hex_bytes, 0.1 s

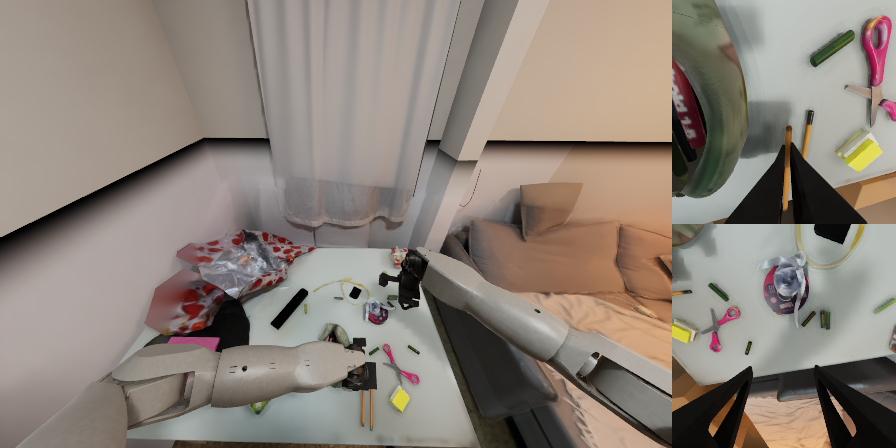R 259 679 419, 1 100 0, 24 0 97, 72. L 91 813 201, 21 98 5, 97 -20 -10, 6. Base. Camera 843, 0 61 79, 100 0 0

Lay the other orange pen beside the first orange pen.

8008008008008008002E58257FE8207FA8117FEFFF800800800
